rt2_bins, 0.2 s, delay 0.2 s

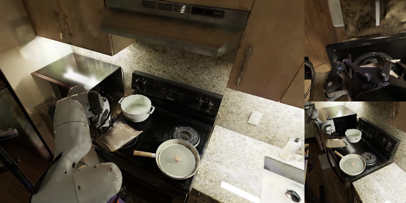R 448 506 18, 5 9 -99, 100 3 5, 88. Camera -57 -325 1097, 60 47 -65, 62 -78 0

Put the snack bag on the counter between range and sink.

0 127 130 146 128 128 127 1
